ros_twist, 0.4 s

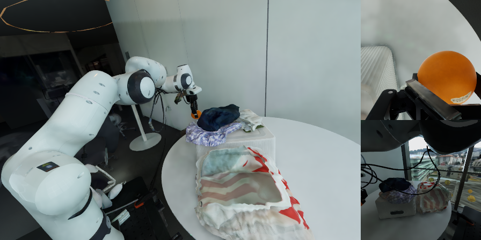R 683 434 167, 12 -1 -99, 62 78 7, 73. Camera 190 -397 564, 37 84 -39, 86 -47 -20

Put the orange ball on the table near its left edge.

twist: {linear: {x: 0.009, y: 0.001, z: -0.118}, angular: {x: 0.00, y: 0.00, z: 0.00}}
gripper: {position: 0.033}
